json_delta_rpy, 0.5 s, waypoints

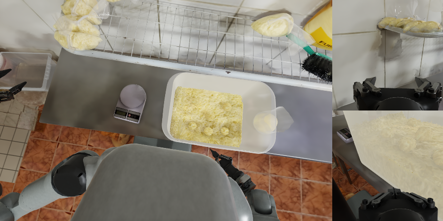R 122 -277 77, 56 57 -60, 71 -70 0, 0. L 287 571 387, 83 -47 -30, -48 -88 3, 89. Camera 124 -33 963, 20 3 -98, 15 -99 0

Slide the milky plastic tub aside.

{"right": {"position": {"x": 10.6, "y": 7.0, "z": -3.6}, "rotation": {"roll": 0.0, "pitch": -0.6, "yaw": 0.5}}}
